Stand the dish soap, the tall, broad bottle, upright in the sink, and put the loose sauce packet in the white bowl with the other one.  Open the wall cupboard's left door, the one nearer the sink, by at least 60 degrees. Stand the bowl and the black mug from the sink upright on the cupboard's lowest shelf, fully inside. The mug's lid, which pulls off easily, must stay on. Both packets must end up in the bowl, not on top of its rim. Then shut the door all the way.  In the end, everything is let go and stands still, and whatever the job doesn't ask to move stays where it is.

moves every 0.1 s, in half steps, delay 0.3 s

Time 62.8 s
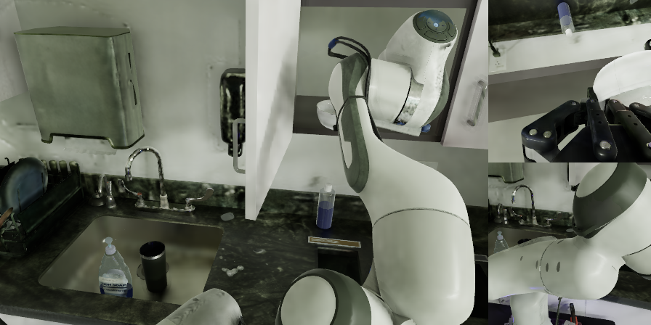C527 R575573468498567574404479517009e535593325

R568490614500520498491
R566492592500518498491
R560506543502514498491e516516552
R554520504502512496491e521526508
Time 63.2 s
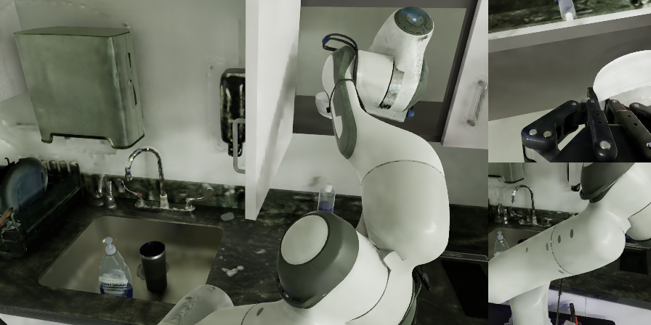C527 R577574490501568574405478521009e536587342

R548526483502510498491
R541532478504506500491
R534522484506504501491
R529510489506504501491
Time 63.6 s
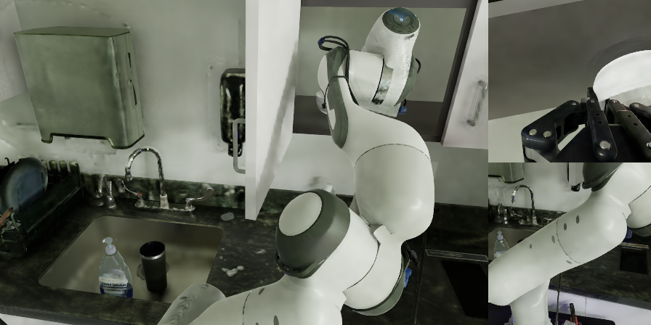C527 R580576498505569573405480525009e537586351

R527502493506504501491
R525500493506502501491
R525500493506502501491
R525500493506502503491
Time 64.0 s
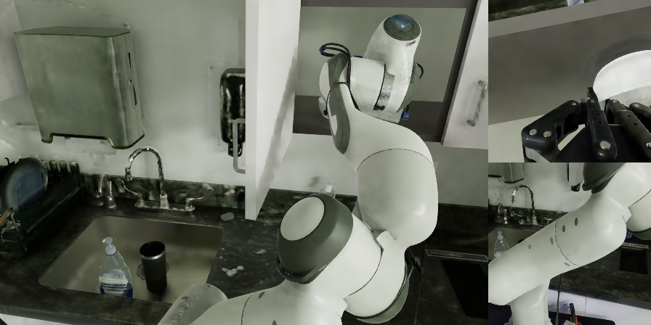C527 R582579497506569572406480527009e537586349

R525500493506502503521
R525500493506502503521
R523502494506502503521
R521506496504502502511
R514510498
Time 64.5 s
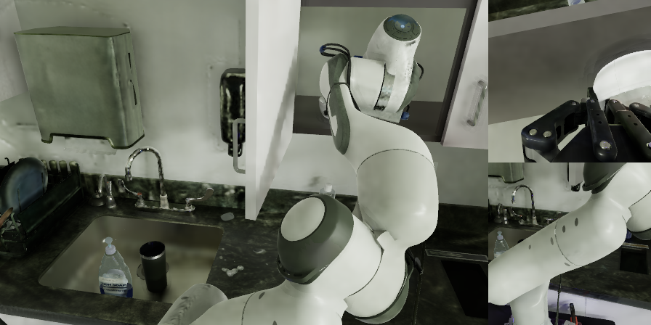C527 R582579496506568573406480527015e537587349

R506510503
R498508504
R496506504
R498504502
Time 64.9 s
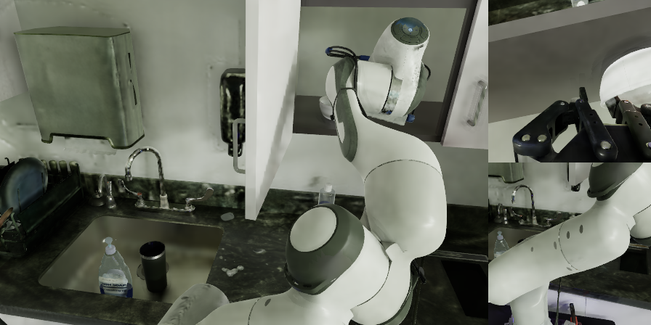C527 R585578495507566575406479527031e539590348

hold
hold
hold
hold
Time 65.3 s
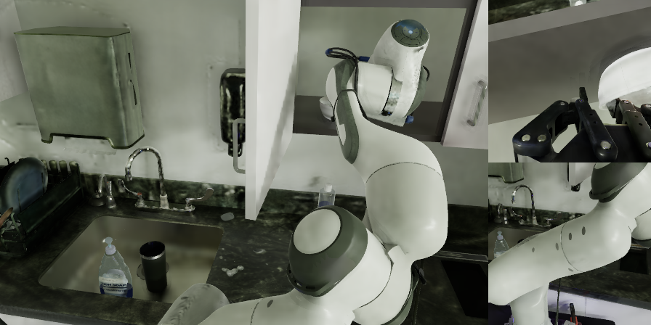C527 R585579496506566575406478527031e540590348

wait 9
R502498498
R502498498
R502498498
hold
hold
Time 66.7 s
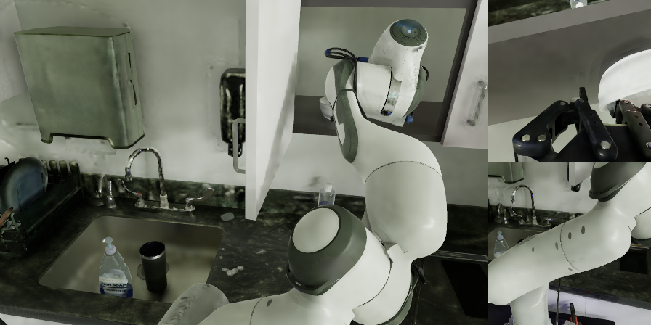C527 R585580496506567574406479527031e540590348

hold
hold
hold
R498478496
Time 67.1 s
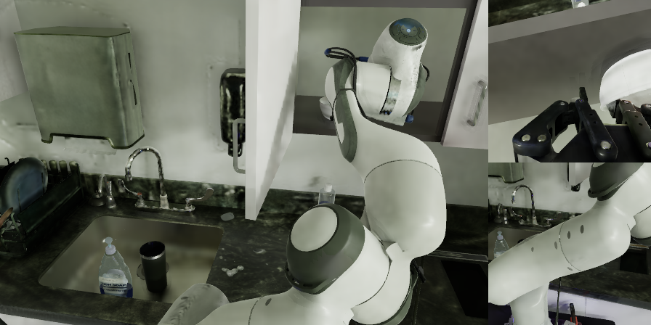C527 R585579496507567574406479528031e539589348

R497458492
R494432479
R489414471500496498500
R482428440499492492540
R477452413500486486540
R472504366499482476540
R468552330499478470540
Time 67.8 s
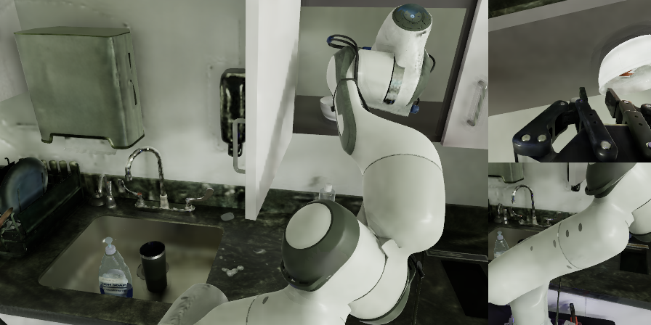C527 R586571492510567574406481530031e538588347

R453592338501476472529e499590305
R441610361506474479516e506616316
R427626410512474485500
R419638449515474492500
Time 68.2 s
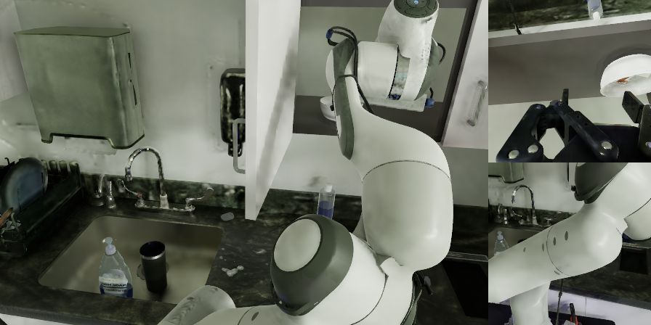C527 R586570474516569570404494528078e534587335

R412654478516474498500
R408662494516476500500
R408660498516478502500
R404652496516478502500
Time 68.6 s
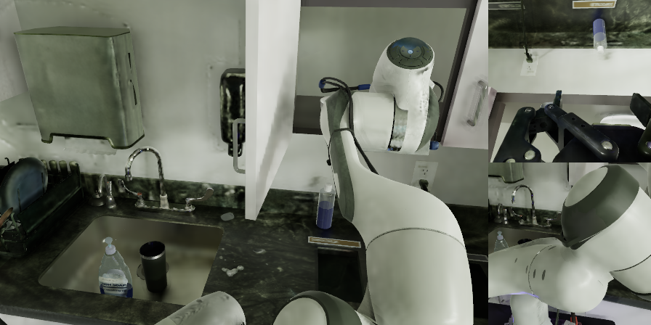C527 R582590459517571568403501523088e532597314

R392634498516476502500
R383618499518472502500
R368602508518466502500
R360592515518460502500e500588466
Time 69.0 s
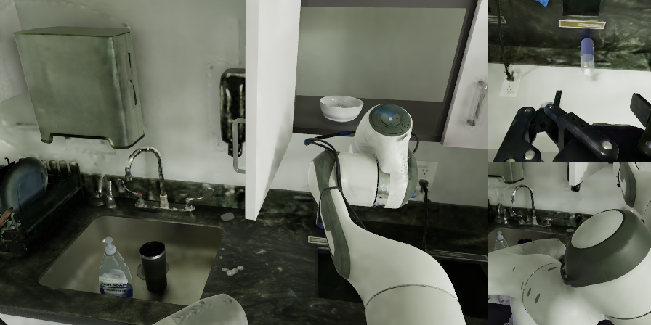C527 R573618458511571569401501515088e532609305

R346578525520454500500e506578479
R340570531520452500500
R331564536520448500500
R324556541520446500500
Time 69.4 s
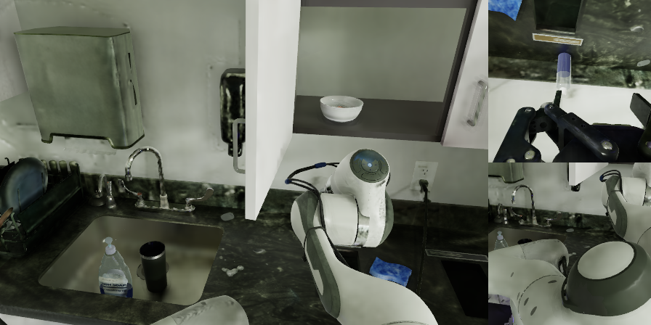C527 R558638459500571571400498502088e532617300

R320552549522444502500e543560531
R317550552524442505500e551556546
R319552553521444506500
R322554549519444506500
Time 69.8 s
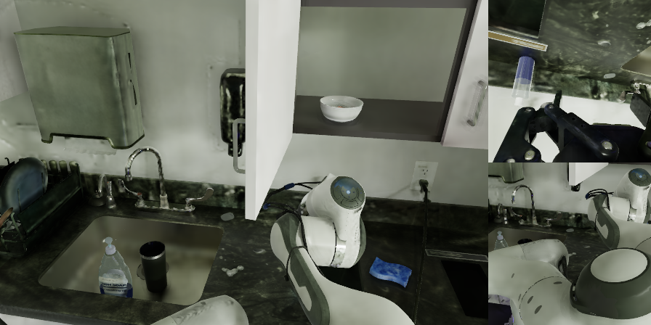C527 R537653463484570570402498480088e535621301

R324552549518448504500
R324550549516448504500e564536600
R320546549515450506500e562532613
R322548547513452506500
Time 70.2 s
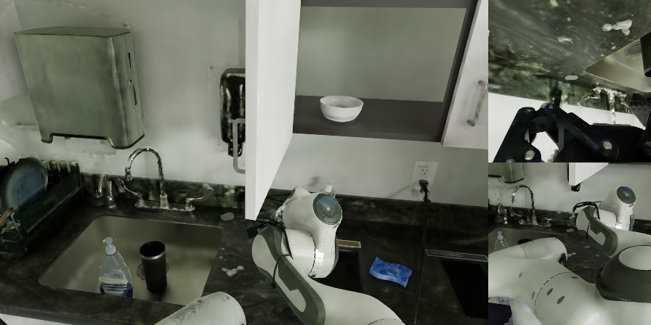C527 R514666469465566566411497455088e542625310

R328550548512454503500
R334552548510456501500
R334550550510458501500
R331548552510458501500e523526674
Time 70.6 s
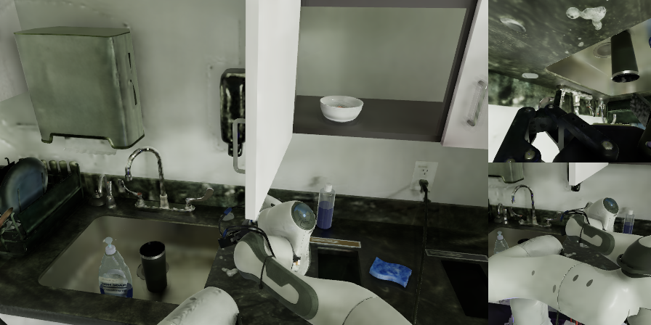C527 R489677475448564557424496435088e551628326

R329548552508458503500e510530680
R329550552508458503500
R336552550508460503500
R340550549508464505500
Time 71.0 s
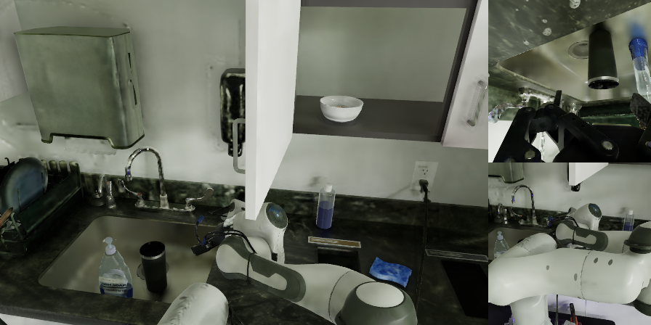C527 R465687480438564545439495421088e555630349

R362544543509474507500e466542641
R381538539509482511500e465540617
R414526531509490511500
R443516520509496509500
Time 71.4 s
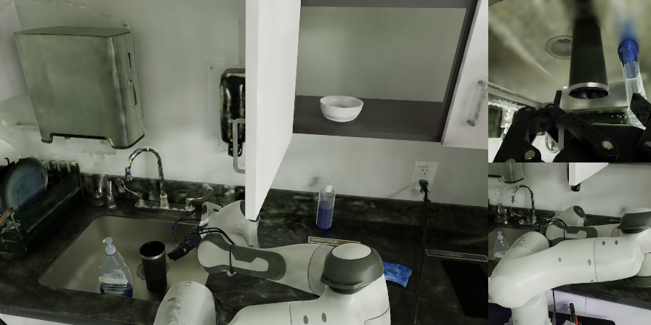C527 R444698486432566532454495411088e554632374

R469498511509498509500
R482484500509500509500e500504504
R482478496507500509500e500502498
R481478494507498507500
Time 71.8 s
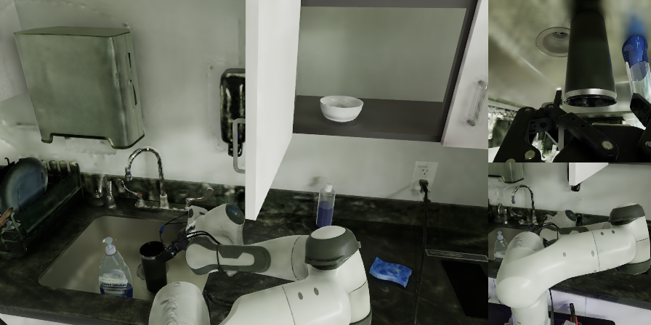C527 R434705491430565529458495410088e549633387

R481482490506496505500
R481482490506496505500
R481482490506496505500
R481482490506496505500
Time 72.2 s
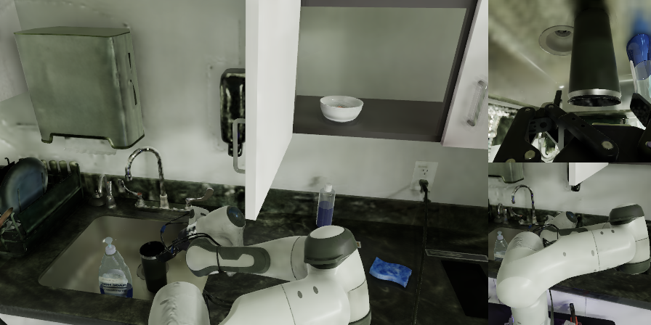C527 R434705492430564531456496410088e549634388

R481484488504496504500
R481488488
R487490491
R492494495
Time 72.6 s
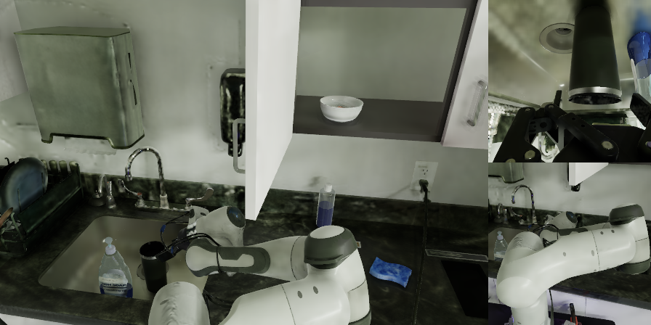C527 R434704492429563532456497410088e549634388

R498496500
hold
hold
hold
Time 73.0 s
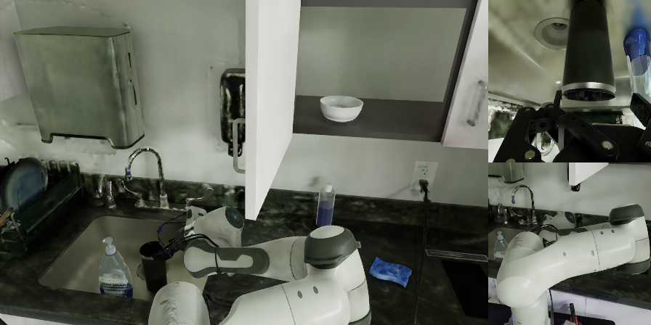C527 R432703491428562531458497409088e549634388

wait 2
R491510507
R480520514
R466532520
R455544527498498500500
R450548533
R452544535e460508570
R456540533e461508564
R461540530
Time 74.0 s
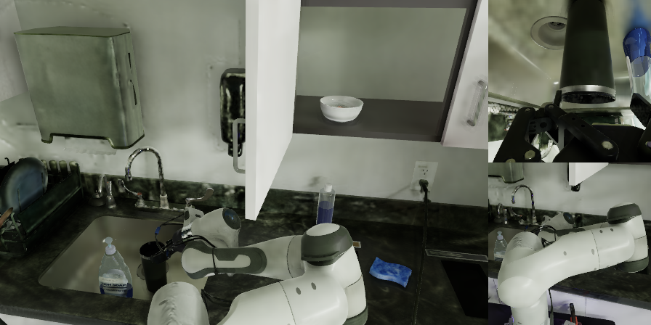C527 R428705491428562530459497409088e547634391

R467538525
R471534523
R482524516
R491516513
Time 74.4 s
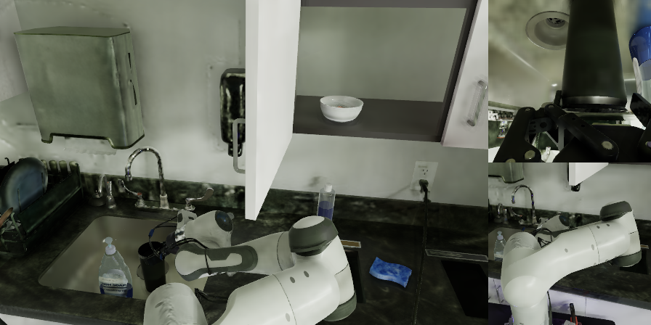C527 R422710494427562530460497408088e543635399

R497512512
R499510510e491496513
R499510510e491496513
R499512510
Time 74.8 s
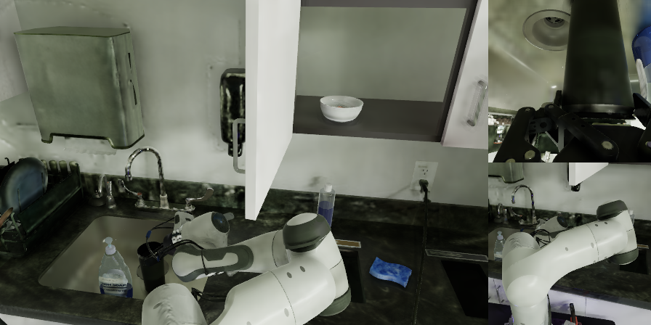C527 R420712495427562529460496408088e541635402

R497512508500504498460
R497512508500504498460
R497510508500502498460
R499510506498502496460
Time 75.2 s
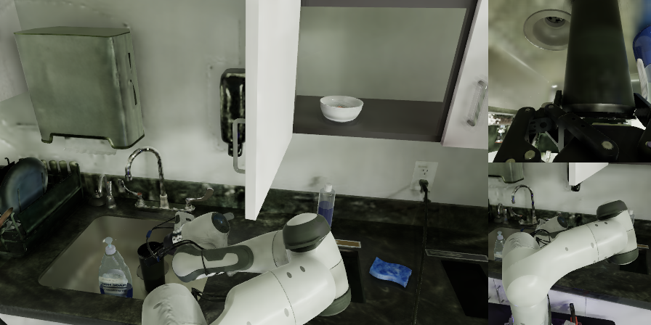C527 R420712495427561530460496409087e541635402

R502510504498500496460
R504512502
R504494500
R506476501
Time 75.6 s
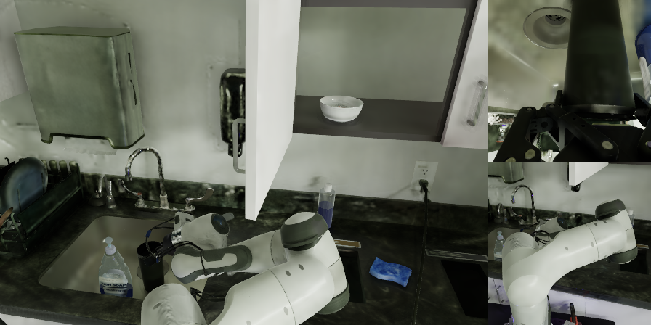C527 R419712496426560531459496409086e540635403

R506460501
R504444498
R502448498
R500458496
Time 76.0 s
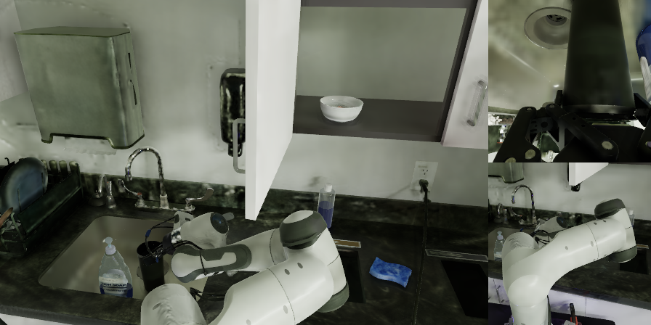C527 R420712496427561531458496409086e540634403

R501468492
R499472490
R497470490
R497470490
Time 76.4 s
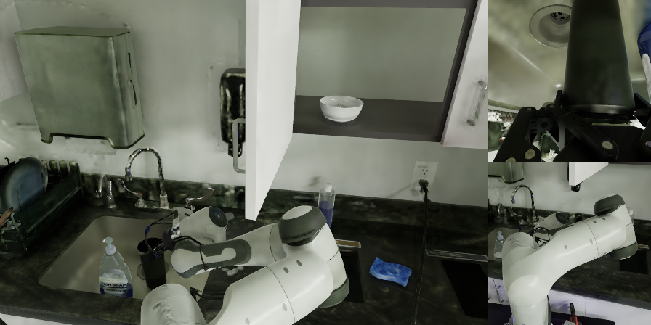C527 R420709498429563531458497409086e539631403

R497470490
R497472490
R497476490
R499486492
R499494494
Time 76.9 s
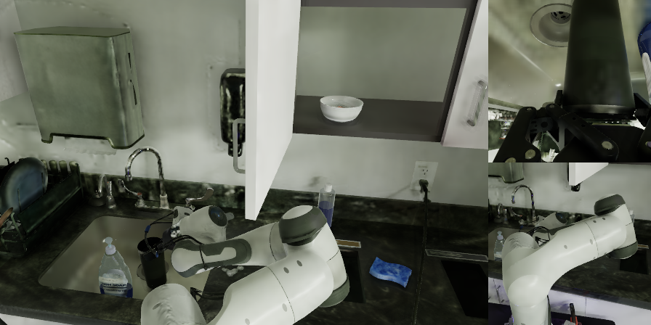C527 R420708498429563531458497409086e540631403

hold
R496502502
R496502504
R496502504
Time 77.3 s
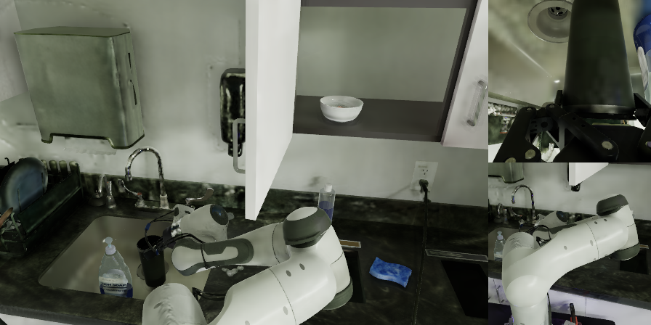C527 R421705496428562531458496409086e541631401

R496502504
R514486502502502500490
R530470499502506500490
R559442494504512502490
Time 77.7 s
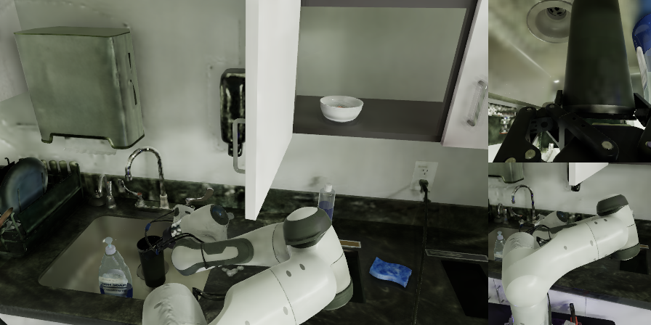C527 R420705496428562530458496409086e541631401

R586422487504516500490
R615402476504520500490
R634392468502524498490
R645388460500526496490
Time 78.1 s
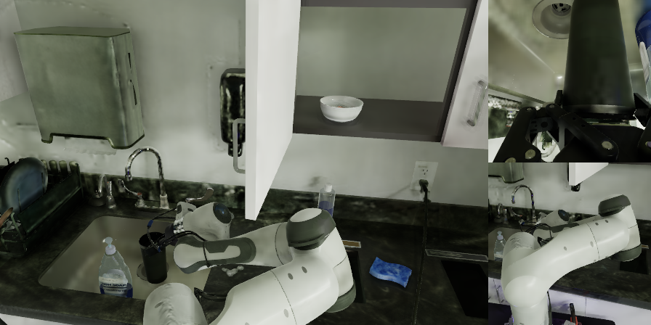C527 R424701497427560533456497410086e543630397

R648390456501526494490e539442331
R644400453499528494490e526452332
R640410455498530496490
R638422455498532500490
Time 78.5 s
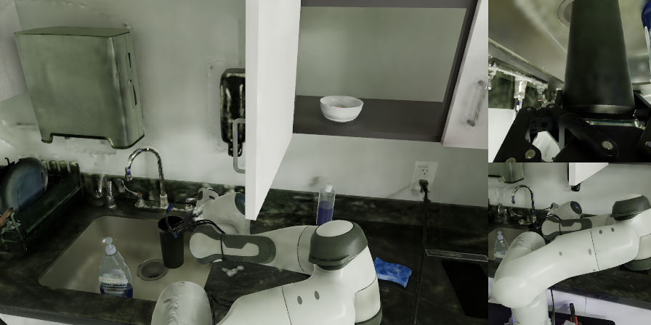C527 R443683496430557544446498416086e551625378

R638430457498534502490
R642438457496538502490
R646442456496540502490
R650446454496544504490
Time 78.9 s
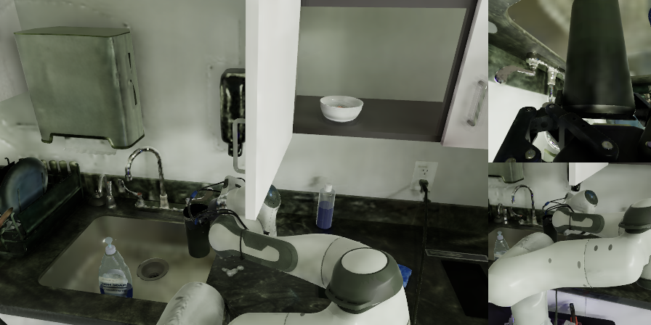C527 R466668490439557554434502424086e554620353

R652450454496544504490e460498369
R654452454496546504490e455504380
R654452456495544506490
R653446458499544506490
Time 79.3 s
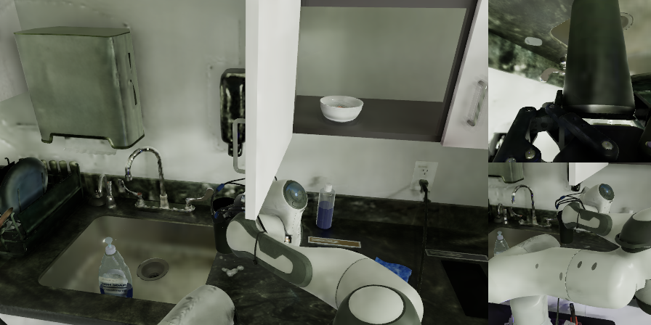C527 R489658484451558565421502439086e550618331

R653442460501544508490
R653438460501544508490
R655436463501544508490
R657428467501542508490e471518453
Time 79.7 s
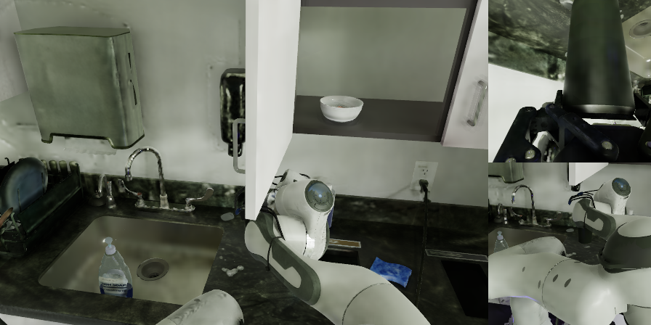C527 R514652477467560573410503457086e542616314

R656424469503540508490e480518466
R648408474503538508490
R637396477505534511490
R625380479505530509490
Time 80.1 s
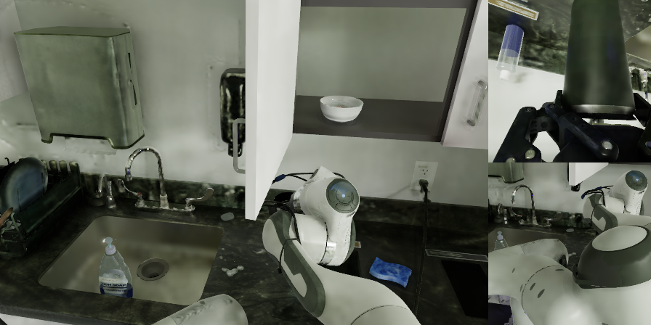C527 R537644469484560578403503477086e534614303

R615370480505528509490
R604358483503526508490
R598350485503524508490
R592340488501522506490e519478532
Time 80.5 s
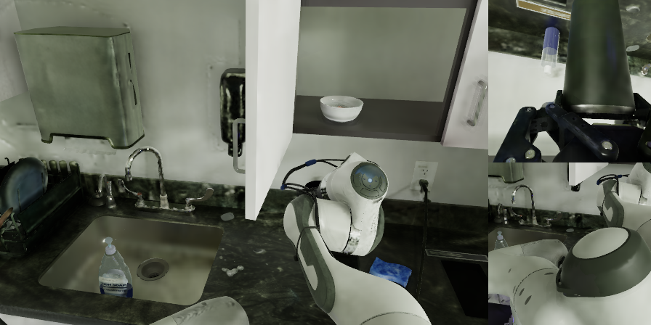C527 R556629464496559581400503493086e530612300

R589332492501520506490e523470545
R587330499501518506490
R586328505503518506490
R592332508501520506490
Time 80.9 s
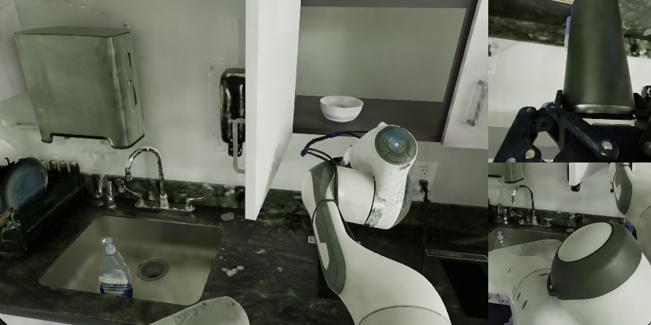C527 R568608458504559581400502503086e529609300

R593332510499522506490
R595332512497522506490
R593332514496524504490e511408604
R590342526496524502490
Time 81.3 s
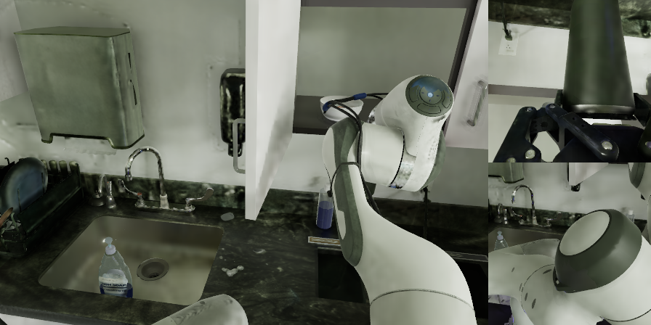C527 R578584454507557582400501508086e531605305

R582354537498522504490
R574378560500522504490
R568396574500522504490
R562424595500524504490
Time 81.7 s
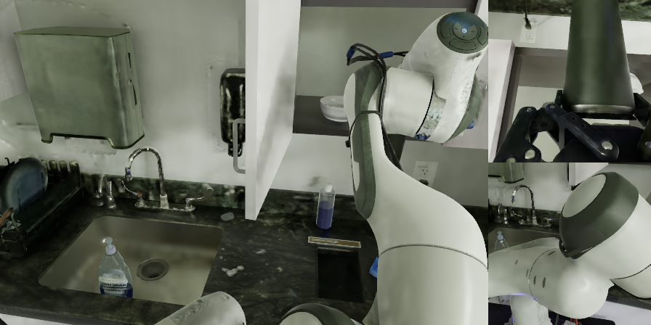C527 R589563453513558581401501515086e532596315

R556440609500524504490
R549458624500524504490
R544468634502524502490
R539474639502526500490
